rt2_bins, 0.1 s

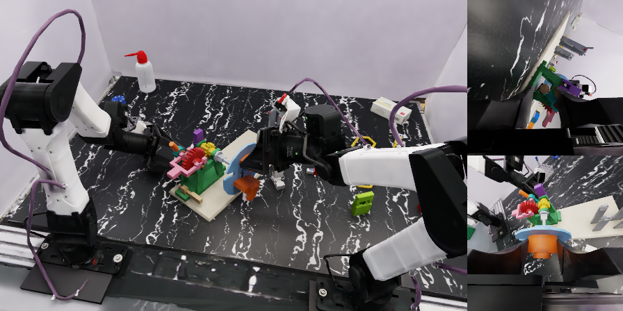R 239 -38 142, 37 87 -32, 79 -47 -39, 61. L 302 176 57, 39 -81 -44, 43 -26 86, 48. Camera -351 -97 716, 71 13 -69, 18 -98 0

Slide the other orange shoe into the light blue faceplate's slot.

0 129 127 127 127 128 127 196 128 128 128 128 128 128 117
